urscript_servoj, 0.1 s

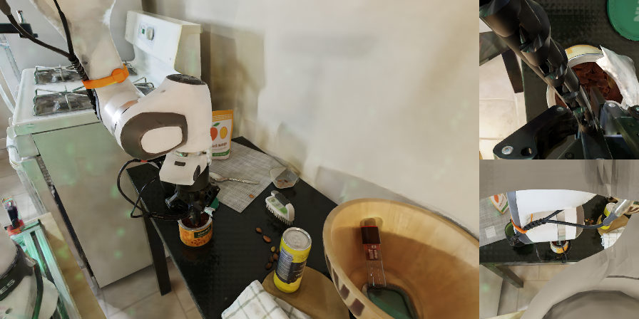R joints -1 3 -4 -161 1 165 94, 367 -31 65, 0 1 -100, 99 -17 -1, 9. Camera 124 -424 537, 59 60 -54, 73 -68 5
servoj([-0.0093, 0.0570, -0.0727, -2.8174, 0.0136, 2.8842, 1.6365])
rq_move(228)

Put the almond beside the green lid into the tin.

servoj([-0.0046, 0.0513, -0.0723, -2.8208, 0.0142, 2.8822, 1.6398])
rq_move(255)
